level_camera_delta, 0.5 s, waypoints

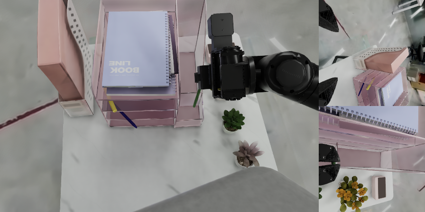R 124 660 386, -5 87 50, 100 1 9, 3. L -427 511 77, 21 59 78, 97 1 -26, 92. Camera 885, 0 91 41, 100 0 0

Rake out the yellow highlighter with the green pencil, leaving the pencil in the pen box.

R496509530503502499497
